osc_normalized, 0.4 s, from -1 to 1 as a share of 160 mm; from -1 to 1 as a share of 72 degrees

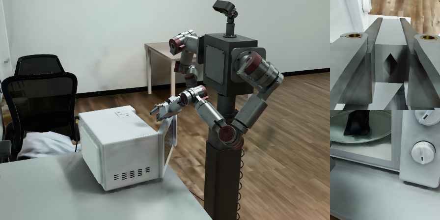R 283 -215 188, 86 43 -26, 44 -90 -1, 82. L 334 -11 251, 8 -82 -57, -100 -9 -1, 0. Camera 941 1739 977, -32 -88 -34, -94 34 0

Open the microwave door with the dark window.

[-0.001, 0.000, 0.000, 0.000, 0.000, 0.000, -0.99, -0.137, 0.065, -0.003, -0.001, 0.004, -0.057, 1.00]
